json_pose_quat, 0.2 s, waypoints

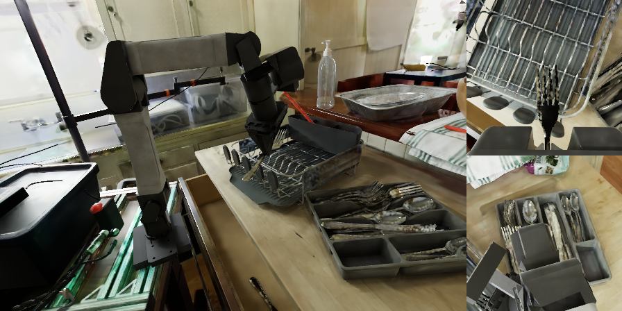R 305 -67 194, 36 25 -90, 51 -86 -3, 7. Camera 51 -532 444, 30 85 -43, 92 -38 -11
{"arm": {"position": [0.305, -0.067, 0.194], "rotation": [0.074, -0.940, -0.256, -0.211], "gripper": 0.007}}

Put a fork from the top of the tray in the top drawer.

{"arm": {"position": [0.252, 0.010, 0.201], "rotation": [0.104, -0.882, -0.393, -0.237], "gripper": 0.000}}
